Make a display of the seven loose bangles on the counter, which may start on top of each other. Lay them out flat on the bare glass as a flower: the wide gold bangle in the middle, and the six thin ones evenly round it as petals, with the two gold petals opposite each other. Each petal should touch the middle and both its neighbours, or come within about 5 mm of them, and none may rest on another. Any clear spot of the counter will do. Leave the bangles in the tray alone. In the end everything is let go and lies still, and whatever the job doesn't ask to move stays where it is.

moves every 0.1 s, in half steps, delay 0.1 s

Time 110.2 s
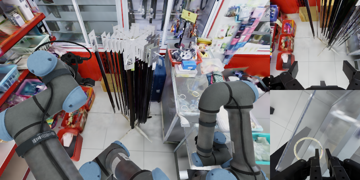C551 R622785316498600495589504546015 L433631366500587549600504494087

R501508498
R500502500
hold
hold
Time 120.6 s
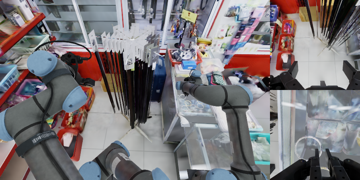C551 R630782456500600500600500503015 L433631366500587549600504494087

R501518502
R499514502
R499514502
R501514502
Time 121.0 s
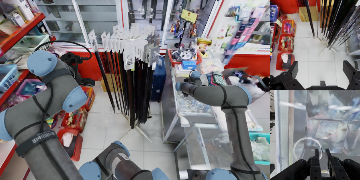C551 R630785456500600500600500503015 L433631366500587549600504494087

R501508502
R499502502
hold
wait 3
R501500502500500500485
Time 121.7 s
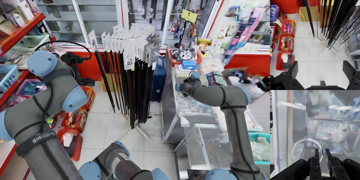C551 R630786456500600500600500503015 L433631366500587549600504494087

R501500502500500500485
R500500500500500500485
R499500498500500500495
R499500498500500500495
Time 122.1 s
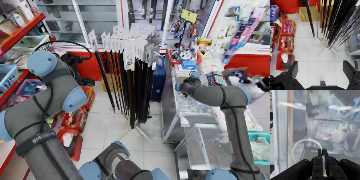C551 R630786456500600500600500503005 L433631366500587549600504494087

R499500498500500500495
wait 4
R500490500
R500482500
R511464497
R522450496
